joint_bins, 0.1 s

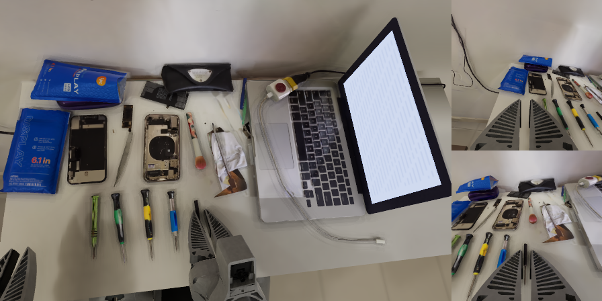R joints -114 2 -22 -142 12 -63 -24, 434 -41 19, 73 16 -66, 8 -99 -14, 15. L joints 143 4 -10 -154 -21 34 0, 387 240 95, 88 -8 -46, 1 -98 17, 17. Camera 369 -2 609, 32 -16 -93, -10 -99 13

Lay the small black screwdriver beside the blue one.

127 128 127 119 128 121 127 34 128 128 128 128 128 128 128 38
